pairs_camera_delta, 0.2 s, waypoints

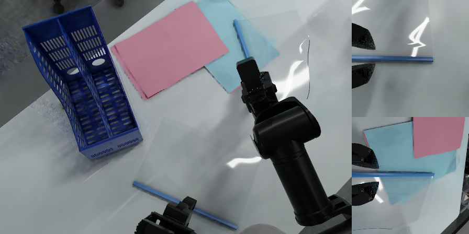R 235 -120 1047, 10 -47 88, 90 -33 -28, 25. L 36 248 927, 29 5 96, -36 93 6, 26. Camera 1006, 0 -31 -95

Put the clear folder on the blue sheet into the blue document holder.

R: position x=+3 y=+1 z=+5 rotation rx=+0.0 ry=+0.1 rz=-0.1 grip=-1 | L: position x=+0 y=+0 z=+5 rotation rx=+0.1 ry=+0.1 rz=+0.0 grip=-1
